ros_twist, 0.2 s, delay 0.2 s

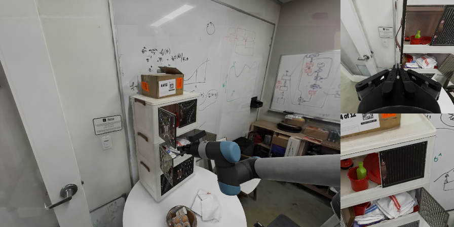R 515 156 610, 90 21 -38, 23 -97 0, 1. Camera -17 497 1009, 84 -45 -31, -47 -88 -1

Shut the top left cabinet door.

twist: {linear: {x: 0.050, y: 0.036, z: 0.000}, angular: {x: 0.01, y: 0.00, z: -0.24}}
gripper: {position: 0.000}
